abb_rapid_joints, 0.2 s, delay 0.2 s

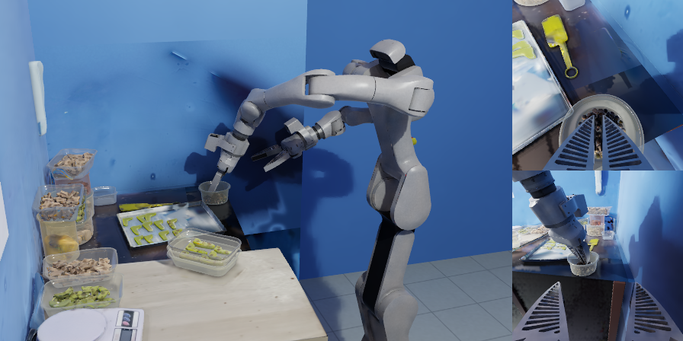R joints -144 4 9 -167 5 -25 7, 349 -256 101, 92 1 -38, 1 -100 -1, 119. L joints -31 -6 116 -70 -151 30 42, 557 -204 33, 37 -23 -90, -51 -86 0, 10. Camera 1050 1623 803, -32 -88 -34, -94 34 0
T_ROB_R: MoveAbsJ [-144.4,4.1,8.5,-167.0,5.0,-24.9,7.2], vmax, fine, tool0;
T_ROB_R: g_MoveTo 119.1;
T_ROB_L: MoveAbsJ [-31.1,-5.8,116.2,-69.8,-151.2,30.0,41.9], vmax, fine, tool0;
T_ROB_L: g_MoveTo 10.3;

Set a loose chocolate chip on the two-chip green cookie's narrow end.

T_ROB_R: g_MoveTo 118.9;
T_ROB_L: MoveAbsJ [-31.1,-5.8,116.4,-69.8,-150.7,30.0,41.5], vmax, fine, tool0;
T_ROB_L: g_MoveTo 0.8;
